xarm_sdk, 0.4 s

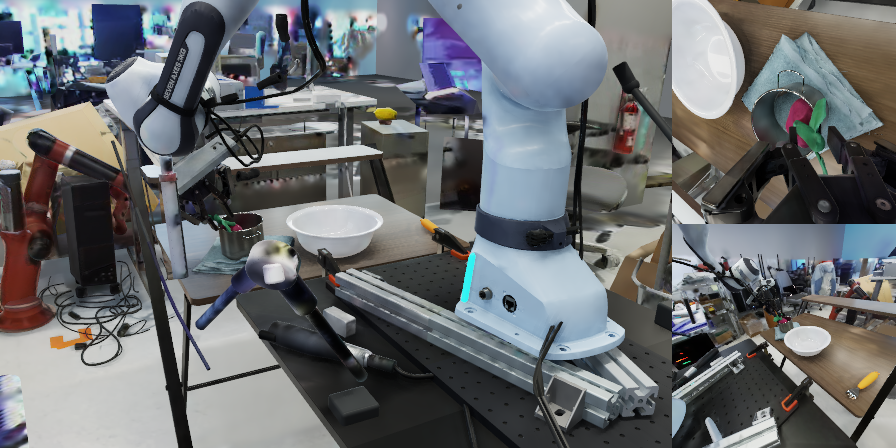R 519 289 106, 15 -47 -87, -21 85 -49, 37. Camera -597 546 493, 86 -39 -33, -41 -91 0
arm.set_servo_cartesian([519.5, 289.1, 105.6, -150.6, 1.7, -165.3])
arm.set_gripper_position(357)

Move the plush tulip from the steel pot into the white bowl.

arm.set_servo_cartesian([521.1, 286.6, 106.0, -150.1, 2.6, -164.9])
arm.set_gripper_position(4)
